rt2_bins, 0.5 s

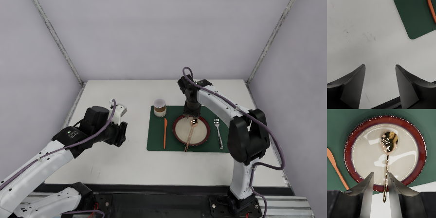R 378 -149 117, 37 -12 -92, -29 -96 1, 26. L 244 179 162, 63 -29 -72, -42 -91 -1, 50. Camera -114 -34 796, 62 3 -78, 2 -100 -2

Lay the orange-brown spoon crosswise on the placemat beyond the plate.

0 128 125 129 128 128 126 178 128 128 128 128 128 128 107
